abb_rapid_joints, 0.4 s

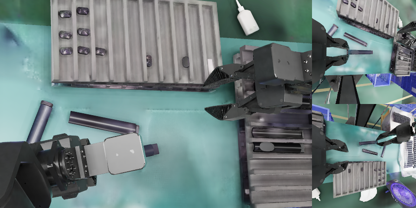R joints -33 -67 56 -146 -17 62 47, 271 -146 124, 1 37 -93, 100 0 1, 36. L joints 9 48 -49 -149 -19 69 -43, 167 58 47, 6 -48 -88, -99 -14 1, 21. Camera 146 199 748, 16 -36 -92, -6 -93 35
T_ROB_R: MoveAbsJ [-33.4,-67.4,55.9,-145.7,-16.5,62.4,46.6], vmax, fine, tool0;
T_ROB_R: g_MoveTo 35.6;
T_ROB_L: MoveAbsJ [8.5,47.9,-49.0,-148.8,-18.6,69.3,-42.6], vmax, fine, tool0;
T_ROB_L: g_MoveTo 20.6;

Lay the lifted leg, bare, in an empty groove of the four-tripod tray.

T_ROB_L: MoveAbsJ [-22.0,32.0,-64.0,-139.1,-20.2,81.4,-56.1], vmax, fine, tool0;
T_ROB_L: g_MoveTo 14.1;
